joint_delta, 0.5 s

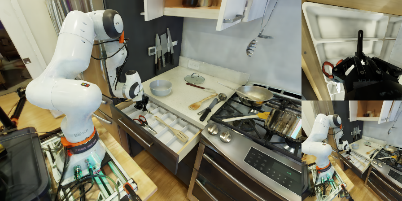R joints 37 44 -10 -132 2 189 115, 486 216 -87, 24 2 -97, 97 5 24, 21. Camera -47 -517 627, 52 63 -58, 76 -65 -3

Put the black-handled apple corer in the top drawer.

R497505501511499492498479
